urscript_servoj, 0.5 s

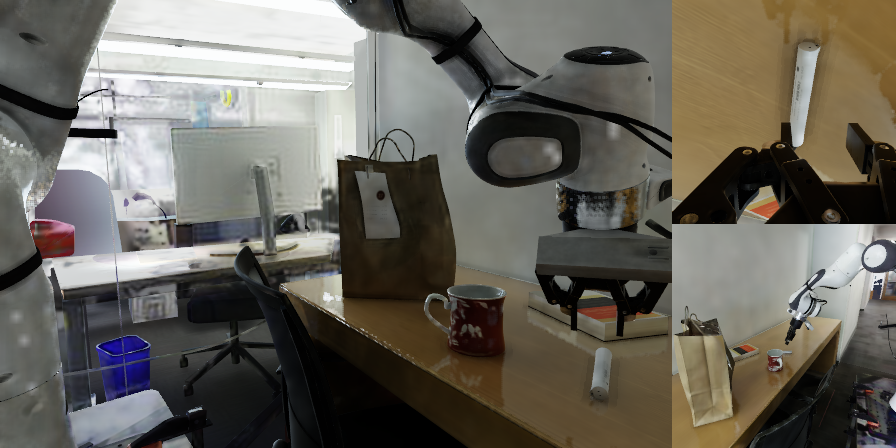R joints -16 26 -7 -113 43 151 -83, 639 -234 91, 39 15 -91, -40 92 -2, 48. Camera 34 -491 297, 58 80 -12, 81 -59 -3
servoj([-0.2817, 0.4531, -0.1204, -1.9699, 0.7557, 2.6281, -1.4466])
rq_move(117)

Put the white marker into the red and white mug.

servoj([-0.4165, 0.5818, 0.0244, -1.9243, 0.9908, 2.7402, -1.6825])
